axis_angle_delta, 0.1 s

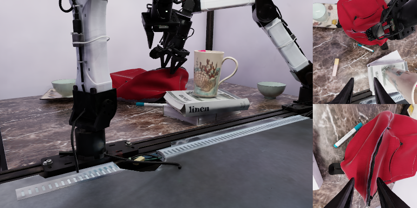R 352 -29 133, 31 16 -94, 92 18 34, 50. L 203 110 233, 48 -16 -86, -28 -96 1, 43. Camera -552 563 269, 83 -49 -25, -51 -86 -1

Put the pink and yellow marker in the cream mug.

right position: 0.2 -0.1 -0.5; rotation: -0.11 0.90 -0.42 0.4; gripper: 5.0
left position: 0.6 3.0 -2.3; rotation: 0.27 0.85 -0.44 9.7; gripper: 4.4
